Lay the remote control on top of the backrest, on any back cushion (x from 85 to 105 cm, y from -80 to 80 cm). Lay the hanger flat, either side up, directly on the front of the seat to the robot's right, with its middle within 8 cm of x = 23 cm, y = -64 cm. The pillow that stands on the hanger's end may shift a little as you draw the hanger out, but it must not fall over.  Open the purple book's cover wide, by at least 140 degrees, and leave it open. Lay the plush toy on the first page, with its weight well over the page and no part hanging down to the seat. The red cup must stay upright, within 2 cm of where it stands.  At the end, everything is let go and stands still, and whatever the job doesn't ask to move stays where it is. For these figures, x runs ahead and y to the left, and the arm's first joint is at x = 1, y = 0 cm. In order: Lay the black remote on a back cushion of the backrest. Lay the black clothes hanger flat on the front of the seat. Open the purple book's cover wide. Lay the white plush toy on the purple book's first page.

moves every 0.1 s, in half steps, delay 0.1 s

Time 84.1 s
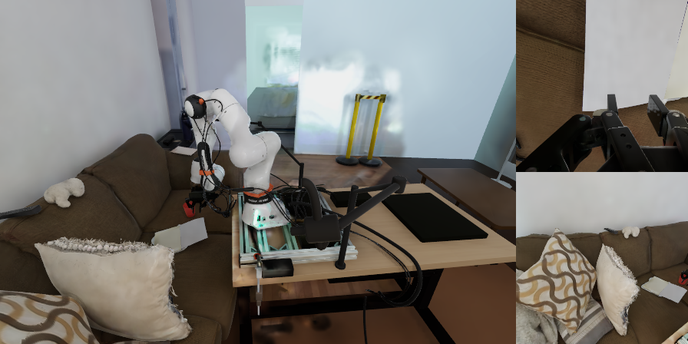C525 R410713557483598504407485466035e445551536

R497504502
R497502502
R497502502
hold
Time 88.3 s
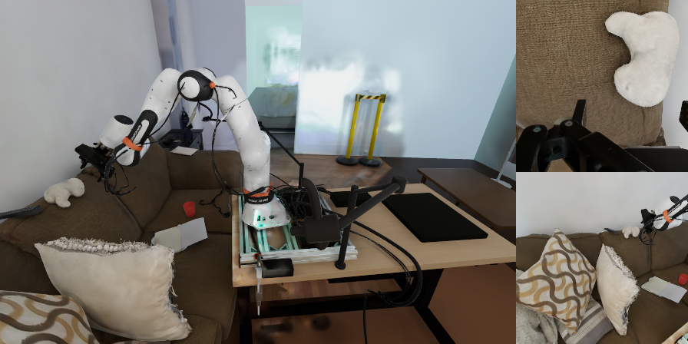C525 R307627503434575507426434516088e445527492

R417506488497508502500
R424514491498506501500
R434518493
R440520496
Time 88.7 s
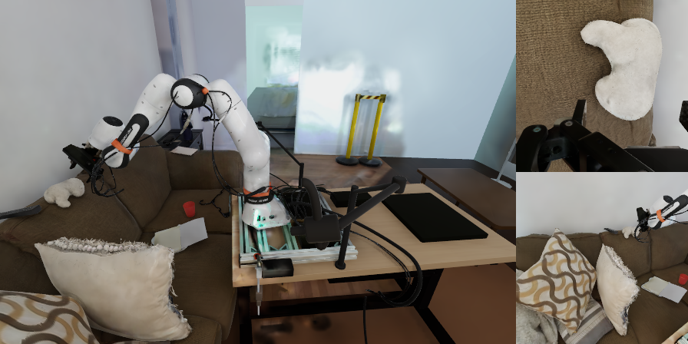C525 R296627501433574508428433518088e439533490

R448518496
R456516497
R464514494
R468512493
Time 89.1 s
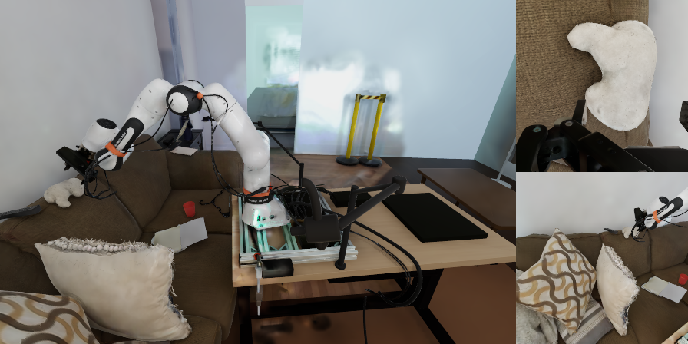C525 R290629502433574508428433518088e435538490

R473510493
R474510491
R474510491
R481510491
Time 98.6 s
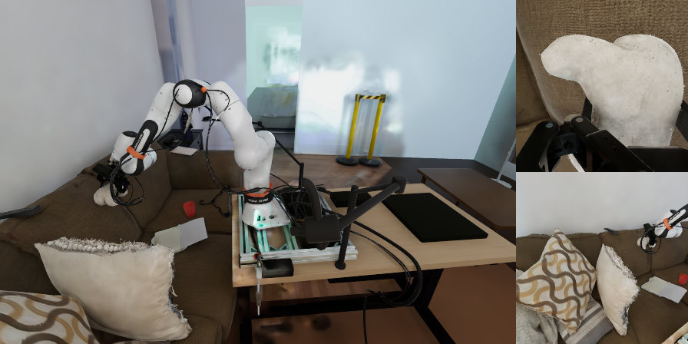C525 R319658515450586500414450509075e439537507

R593526512508484494490
R579516510508486497490
R576520509508484497490
R575526508508484497490
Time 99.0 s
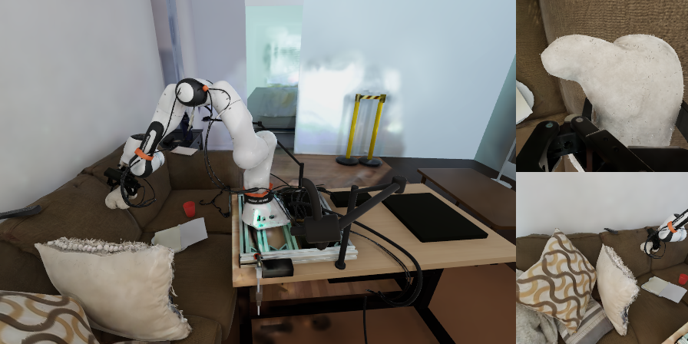C525 R328665518454589499411454504075e441536511

R580538509508482497490
R566528507506484498490
R563536506504484499490
R559544507504484499490
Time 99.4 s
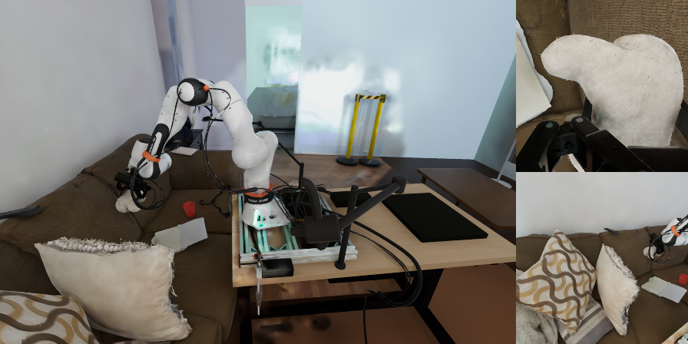C525 R338673521459591497409459499075e442538515

R563554509506484498490e497512517
R552544504506486501490e497510510
R551546505506486501490
R553550509506486498490
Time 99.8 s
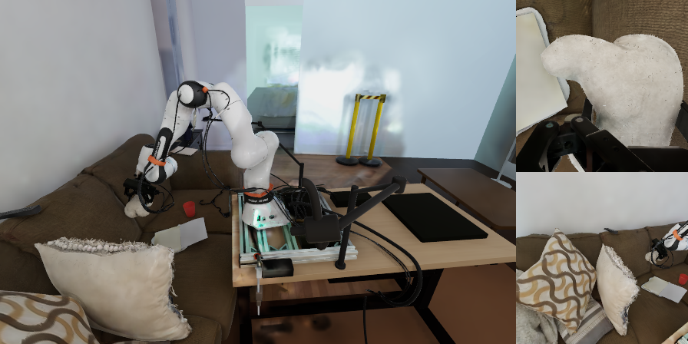C525 R345682523462592496408462495075e441541518

R557558514506486498490
R547544513507488500490
R547548513507488500490
R551552513506488498490
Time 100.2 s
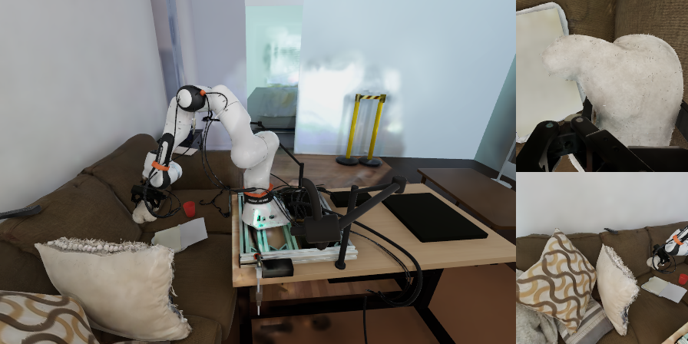C525 R351692525466594495407465491075e439545521

R555560515506486498490
R543546511506486501490
R540550511506486501490
R537556510506486501490
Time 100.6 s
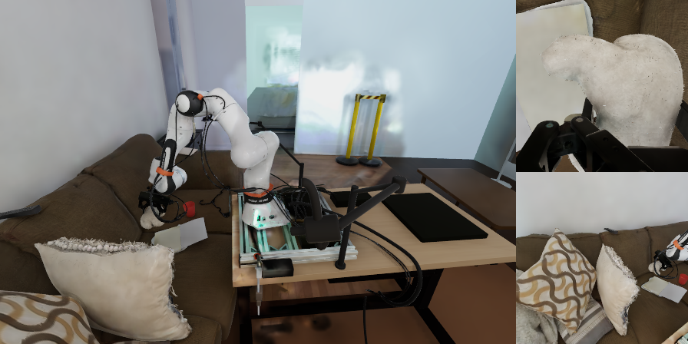C525 R359702526470595494406469488075e437551524

R537566513506486501490
R525552511507488503490
R519558509506490505490
R513564508506490505490
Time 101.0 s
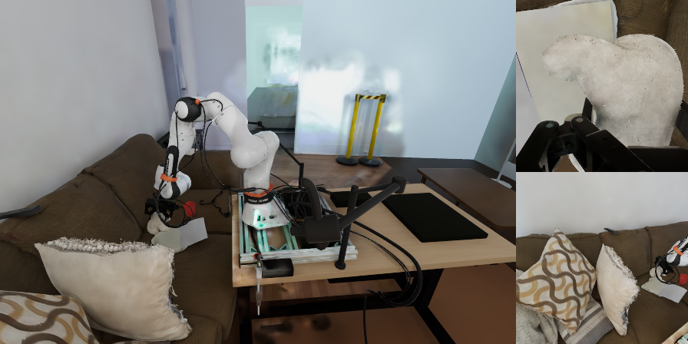C525 R364714528473596494405472486075e434559526

R511570505506490505490
R508560504506490505490
R502552503506490505490
R497542502507490507490
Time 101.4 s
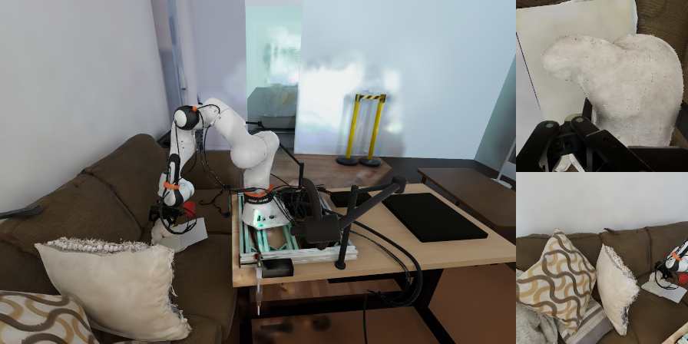C525 R367724528473596493405473485075e432567528

R495534504507490507490
R494526502506490508490
R497520502506492508490
R497514502506492508490
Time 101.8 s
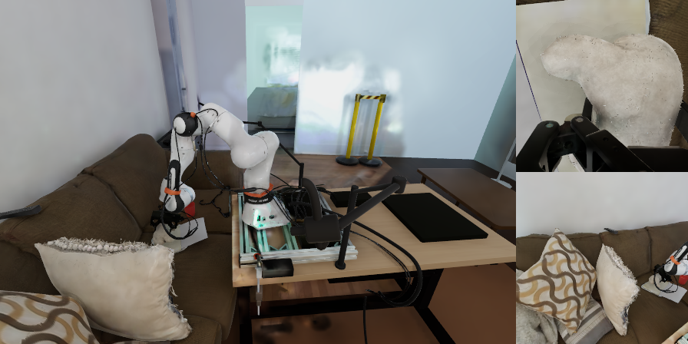C525 R367730528473596493405472485075e431573528

R498510504506492505490
R497506502506492505490
R497504502506492505490
R498504501506490505490
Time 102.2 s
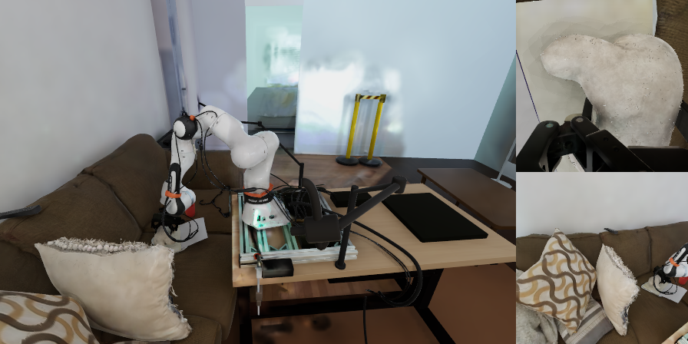C525 R367734529473596493405472485075e430576528

R498500501506490505490
R498494501506490505490
R497488502506492505490
R497486502506492505490
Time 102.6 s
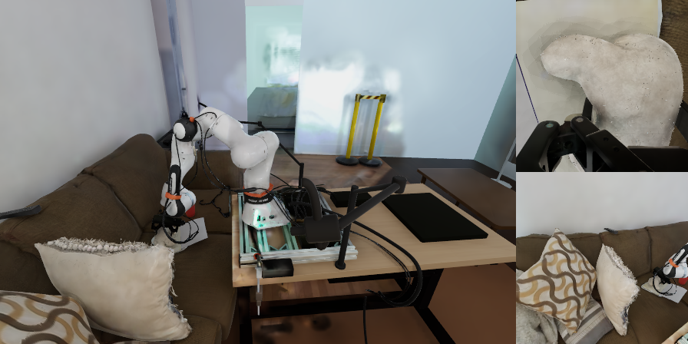C525 R367735529473596493405472485075e430578528

R498484501506492505490
R498484501506492505490
R500486500505492506490
R503488498502496503490
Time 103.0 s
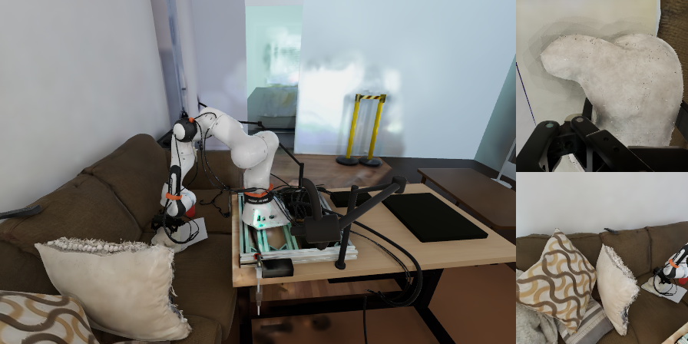C525 R366735529471595495406470481075e429578528

R508490497
R508492497
R506492498
R503492500
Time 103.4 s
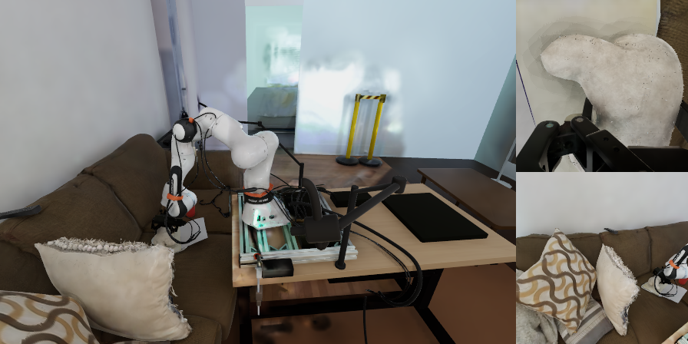C525 R367734529470595495407470481075e429578528

R501492502
R500494500
hold
hold
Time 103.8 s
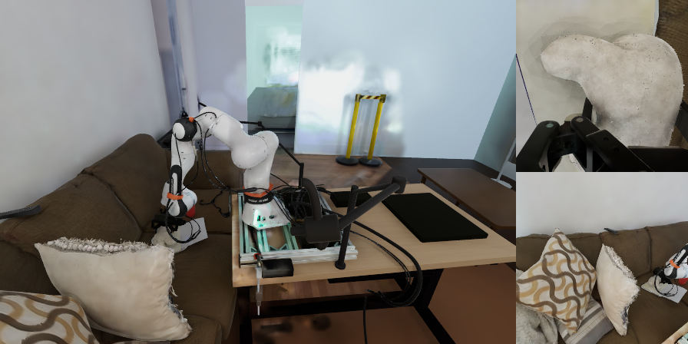C525 R367733529470595495407470481075e429577528

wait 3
R500508500
R500514500
R500520500
R500526500
R500532500
R497536500
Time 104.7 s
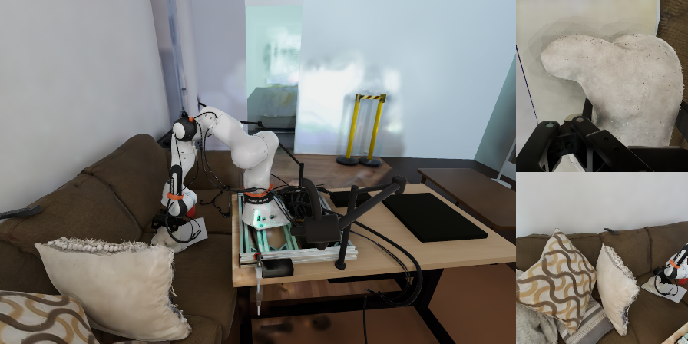C525 R368734528471596495406470481075e429577528

R494532502
R490534503
R488534504
R488536504
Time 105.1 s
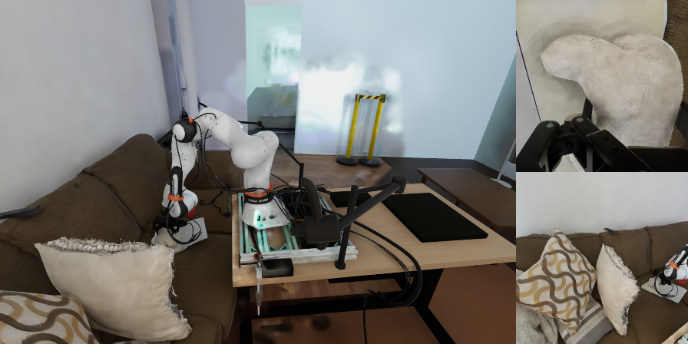C525 R368736528471596494406471481075e429579528

R488540504
R488540504
R490542503
R500500500
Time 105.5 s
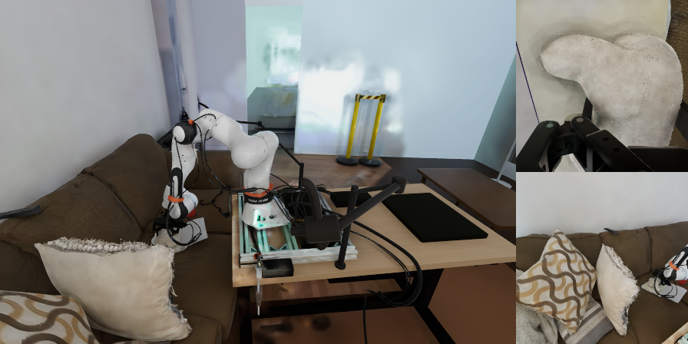C525 R368738528471596494406471481075e429581528

R500500500
hold
hold
R500502500500500500514
R500502500500500500514
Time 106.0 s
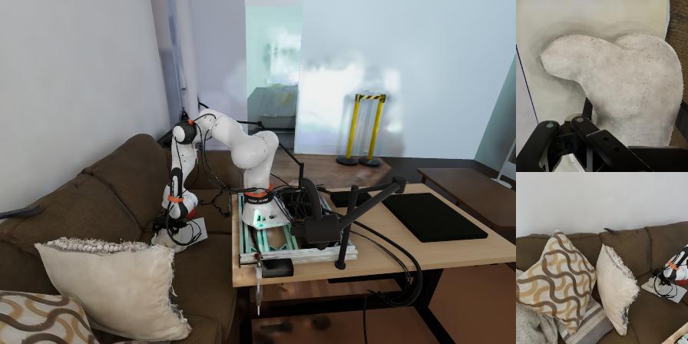C525 R368737528471596494406471481075e429581528

R500502500500500500514
R500502500500500500508
hold
hold
